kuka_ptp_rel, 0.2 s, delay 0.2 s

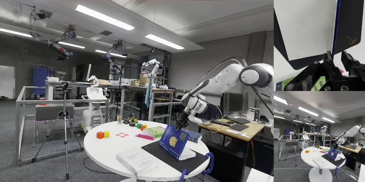R joints 29 19 -38 -123 55 149 -32, 632 -75 195, 38 18 -91, 27 91 30, 25. Camera 64 945 563, 74 -67 -7, -67 -74 8

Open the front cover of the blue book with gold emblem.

PTP_REL {A1 5.91, A2 2.06, A3 -3.29, A4 2.20, A5 -10.25, A6 -1.58, A7 11.13}
GRIP(25.5)
